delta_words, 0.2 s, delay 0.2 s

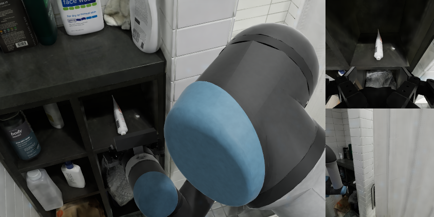R -86 746 485, -26 58 77, 95 3 30, 85. Camera 824, 0 78 63, 100 0 0

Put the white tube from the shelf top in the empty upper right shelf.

R left 2 up 5 near 2 tipaway 0 open 1
